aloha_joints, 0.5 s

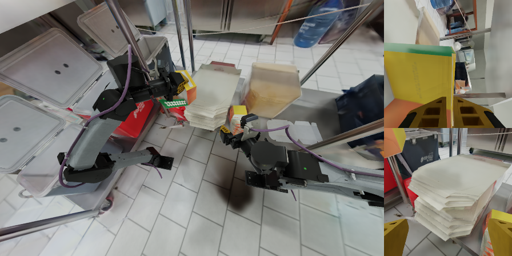R joints 87 53 52 -20 57 17, 151 -79 329, 87 46 -19, 47 -88 1, 77. L joints -32 60 82 -35 16 -74, 243 122 448, 65 -73 -21, -3 -29 96, 2. Camera -84 9 716, 45 17 -88, 18 -98 -10
[-0.562, 1.039, 1.439, -0.616, 0.279, -1.295, 0.02, 1.519, 0.917, 0.908, -0.352, 1.003, 0.302, 0.82]

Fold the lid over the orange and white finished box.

[-0.400, 1.025, 1.545, -0.874, 0.192, -1.117, 0.01, 1.218, 0.747, 1.008, -0.769, 0.700, 0.346, 0.95]
